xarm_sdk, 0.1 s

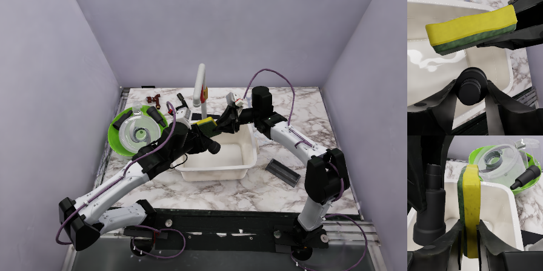R 319 54 269, -22 97 -8, 97 22 4, 13. L 256 87 265, 77 -46 -44, -14 -79 59, 36. Camera -162 30 974, 53 8 -85, 10 -99 -3
right.set_servo_cartesian([319.1, 53.5, 269.1, 156.2, -85.0, 126.5])
right.set_gripper_position(120)
left.set_servo_cartesian([256.3, 86.7, 265.0, 126.5, -42.4, 32.4])
left.set_gripper_position(334)

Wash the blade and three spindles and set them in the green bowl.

right.set_servo_cartesian([289.9, 45.7, 279.4, 153.3, -85.3, 126.6])
right.set_gripper_position(0)
left.set_gripper_position(0)
